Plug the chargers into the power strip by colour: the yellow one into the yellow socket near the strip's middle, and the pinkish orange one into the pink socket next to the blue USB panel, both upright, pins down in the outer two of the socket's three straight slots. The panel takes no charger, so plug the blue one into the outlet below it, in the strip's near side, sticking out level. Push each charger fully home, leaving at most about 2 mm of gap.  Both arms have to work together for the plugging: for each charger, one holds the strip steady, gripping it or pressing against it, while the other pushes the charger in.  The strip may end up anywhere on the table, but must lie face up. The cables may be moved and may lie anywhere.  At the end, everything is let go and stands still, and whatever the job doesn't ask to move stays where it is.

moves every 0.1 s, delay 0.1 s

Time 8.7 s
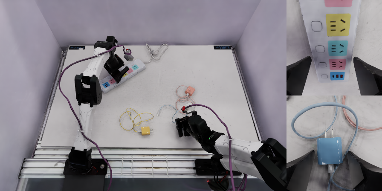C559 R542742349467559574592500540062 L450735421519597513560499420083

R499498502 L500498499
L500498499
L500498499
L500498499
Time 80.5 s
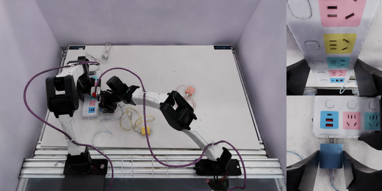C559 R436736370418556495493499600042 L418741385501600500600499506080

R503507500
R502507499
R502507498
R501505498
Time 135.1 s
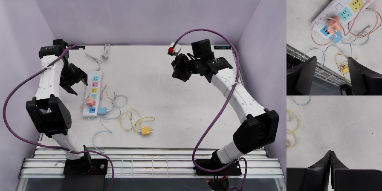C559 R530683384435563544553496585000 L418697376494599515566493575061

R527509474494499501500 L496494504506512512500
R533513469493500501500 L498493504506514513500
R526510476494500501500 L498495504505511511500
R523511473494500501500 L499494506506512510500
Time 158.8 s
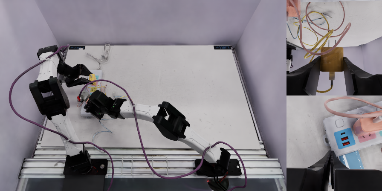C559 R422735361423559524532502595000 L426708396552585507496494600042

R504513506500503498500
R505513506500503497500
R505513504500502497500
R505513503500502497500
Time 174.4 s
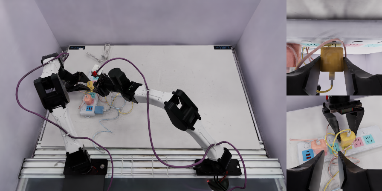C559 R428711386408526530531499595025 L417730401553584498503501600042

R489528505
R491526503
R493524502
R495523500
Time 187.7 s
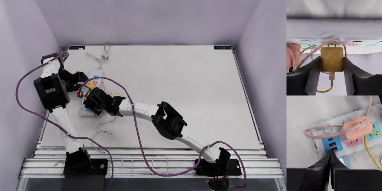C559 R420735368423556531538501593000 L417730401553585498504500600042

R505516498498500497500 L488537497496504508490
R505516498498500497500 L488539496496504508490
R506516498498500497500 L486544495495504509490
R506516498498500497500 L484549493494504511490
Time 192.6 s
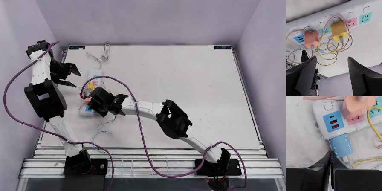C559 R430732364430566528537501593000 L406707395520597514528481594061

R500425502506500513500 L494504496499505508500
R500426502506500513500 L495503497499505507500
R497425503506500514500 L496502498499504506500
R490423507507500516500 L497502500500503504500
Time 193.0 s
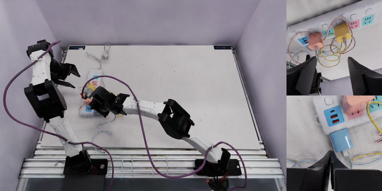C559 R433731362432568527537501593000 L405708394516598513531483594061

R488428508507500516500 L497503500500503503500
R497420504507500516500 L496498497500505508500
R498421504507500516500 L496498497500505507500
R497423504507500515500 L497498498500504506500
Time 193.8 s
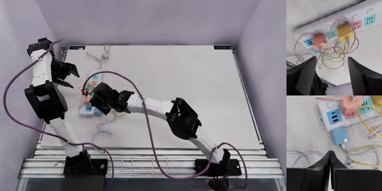C559 R438720360431567527537501593000 L404705392506599513538485591061

R512426497506500514500 L493491490499506512500
R512431498506500514500 L491494490498506512500
R516443497505500512500 L491496490497505512500
R521452495504500510500 L492496490497506512500
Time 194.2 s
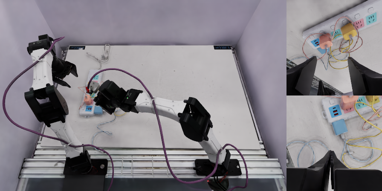C559 R445711356429565528537500593000 L403700389496599515545489589061

R517449497505500511500 L493493490498505511500
R510445501506500513500 L493494492498504510500
R503448504506500513500 L492495492498504510500
R498453507506501513500 L492497492497504510500
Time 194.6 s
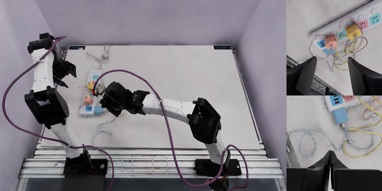C559 R451708353430565528537500593000 L402697387488598516549492587061

R496458508505501512500 L493497492497504509500
R495460508505501512500 L493496493498504509500
R495459508505501512500 L493496493498503509500
R495459508505501512500 L493496493498503509500
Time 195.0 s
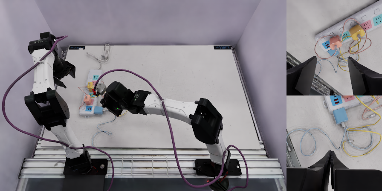C559 R451708353429565528537500593000 L401695384482597516553496585061

R495461508505500512500 L493496494498503509500
R495468506504500510500 L494499496498502507500
R496481503502500506500 L494502497497502505500
R497497500 L495504499497501504500
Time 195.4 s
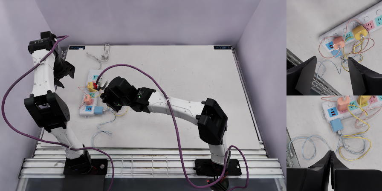C559 R450696356423555533538499592000 L401693383478596517555498584061

R498507498 L495505500497501503500
R499509498 L496505501498500503500
R499509498 L496505501498500502500
R499509499 L497505501
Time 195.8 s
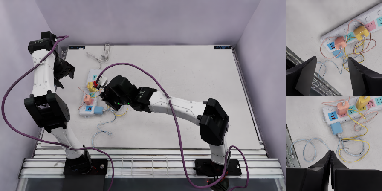C559 R450696356422554532538499593000 L400693383476596516555500584061

R499508499 L497505502
R499508499 L498505502
R500508499 L499505502
R500506499 L499505502
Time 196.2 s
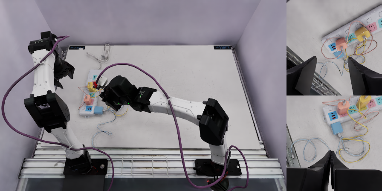C559 R450697356423555532538500593000 L399693382475596515555501584061

R500503499 L500504502
L500503502
L500502501
hold
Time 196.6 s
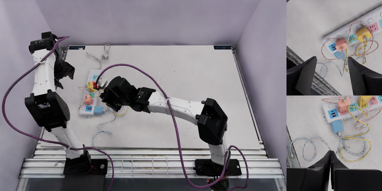C559 R450698356424557531538500593000 L399694383475596514555502583061

R499497500
R499497501
hold
hold
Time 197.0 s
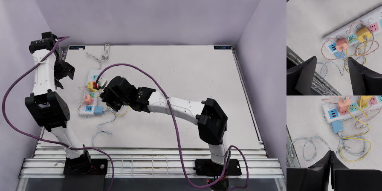C559 R450697356423556531538500593000 L399694383475596514555502583061

hold
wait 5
R500500500500500500540
R500500500500500500540
R500500500500500500540
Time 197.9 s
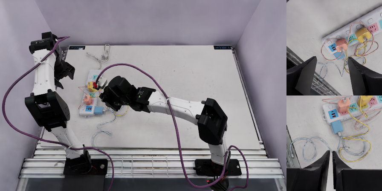C559 R450698356424556531538500593038 L399694383475596514555502583061

R500500500500500500521
R500500500500500500517
R500500500500500500510
hold
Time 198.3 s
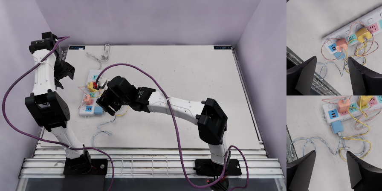C559 R450698356424556531538500593059 L399694383475596514555502583061

hold
hold
hold
hold
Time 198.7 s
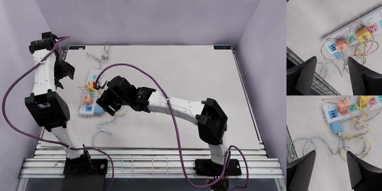C559 R450698356424556531538500593059 L399694383475596514555502583061

hold
hold
hold
hold
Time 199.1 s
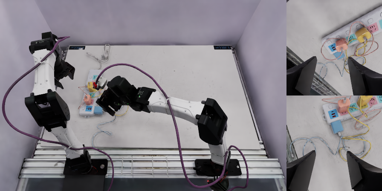C559 R450698356424556531538500593059 L399694383475596514555502583061

hold
hold
hold
hold
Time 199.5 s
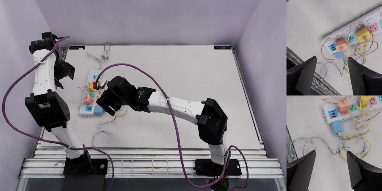C559 R450698356424556531538500593059 L399694383475596514555502583061

done
